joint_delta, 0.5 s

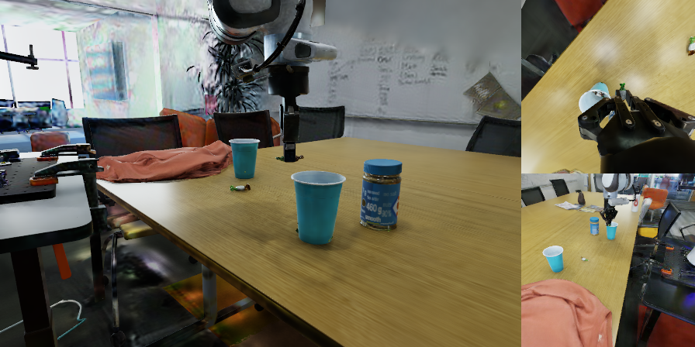R joints -21 32 -1 -119 0 154 9, 547 -222 148, 2 -2 -100, 53 85 -1, 17. Camera 158 -759 267, 50 83 -23, 86 -51 0

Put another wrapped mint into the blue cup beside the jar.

R439508512568503425402483
